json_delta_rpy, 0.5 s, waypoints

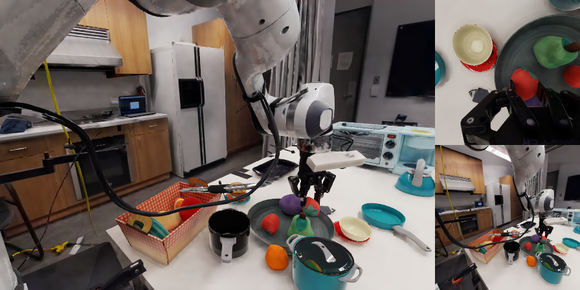R 688 -39 86, 2 -2 -100, -87 50 -3, 40. Camera 117 -318 433, 60 75 -26, 78 -63 -3

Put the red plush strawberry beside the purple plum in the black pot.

{"arm": {"position": {"x": -69.7, "y": 31.1, "z": 77.0}, "rotation": {"roll": 1.2, "pitch": 1.5, "yaw": -24.1}, "grip": 0.00}}
